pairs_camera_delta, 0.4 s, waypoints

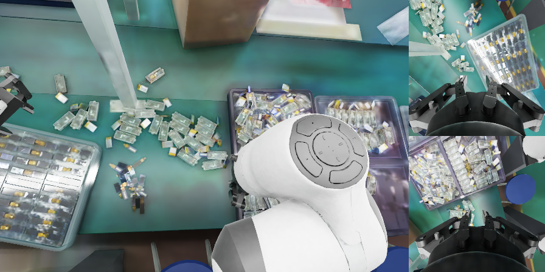R 71 87 529, -12 23 97, -30 92 -25, 29. L -384 -35 490, -14 21 97, -58 77 -25, 50. Camera 720, 15 -24 -96

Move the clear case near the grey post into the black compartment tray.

R: position x=-189 y=-30 z=+71 rotation rx=-3.4 ry=+3.0 rz=+19.7 grip=-1 | L: position x=-34 y=-118 z=+145 rotation rx=-6.7 ry=+7.1 rz=+32.9
